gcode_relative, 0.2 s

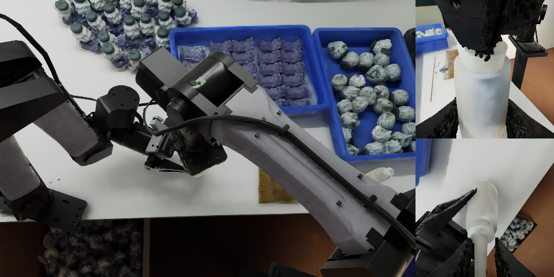R 165 27 157, 0 2 -100, -72 -69 -1, 25. L 175 24 80, -4 -98 -18, -100 5 -6, 45. Camera -3 -3 700, 36 2 -93, 30 -95 9

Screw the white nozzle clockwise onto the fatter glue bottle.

T1 G91 G1 X0.3 Y0.2 Z23.0 A3.8 B-2.0 C-0.1 S30.1
T2 G91 G1 X-0.6 Y-0.1 Z0.2 A-0.2 B-0.2 C-0.3 S0.0
